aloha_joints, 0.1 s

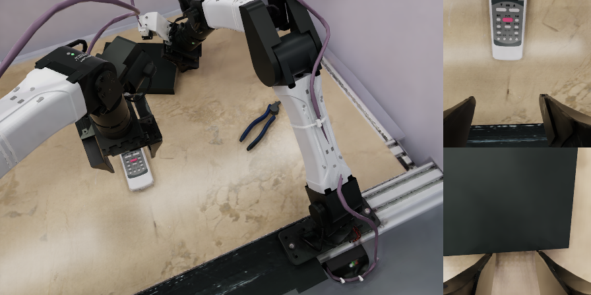R joints 10 135 105 -29 -22 -58, 549 -203 24, 42 46 -78, 89 -40 24, 43. L joints -51 113 102 -68 -11 -50, 253 0 131, 24 1 -97, 0 -100 -1, 77. Camera -133 -23 731, 48 -20 -86, -41 -91 -1
[-0.890, 1.976, 1.772, -1.185, -0.185, -0.872, 0.81, 0.169, 2.359, 1.841, -0.502, -0.392, -1.013, 0.46]

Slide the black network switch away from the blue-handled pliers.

[-0.890, 1.976, 1.771, -1.185, -0.185, -0.872, 0.82, 0.230, 2.488, 2.069, -0.636, -0.446, -1.146, 0.45]
